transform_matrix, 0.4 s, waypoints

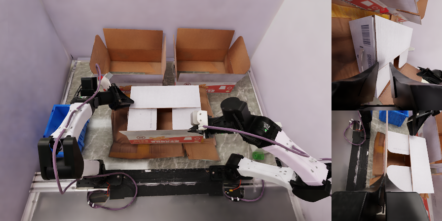R 102 -83 288, 13 87 -47, 96 0 27, 2. L 298 163 189, 44 -76 -48, -3 -54 84, 30. Camera -191 45 943, 50 -6 -86, -5 -100 4
right matrix: -0.238 0.962 0.135 0.102 0.490 -0.001 0.872 -0.083 0.839 0.273 -0.471 0.288; gripper: 0.002
left matrix: 0.898 -0.030 0.439 0.298 0.354 -0.543 -0.761 0.163 0.261 0.839 -0.477 0.189; gripper: 0.030

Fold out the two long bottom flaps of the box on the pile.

right matrix: -0.239 0.961 0.135 0.102 0.489 -0.001 0.872 -0.083 0.839 0.275 -0.470 0.288; gripper: 0.000
left matrix: 0.907 -0.038 0.418 0.294 0.339 -0.521 -0.783 0.158 0.248 0.853 -0.460 0.209
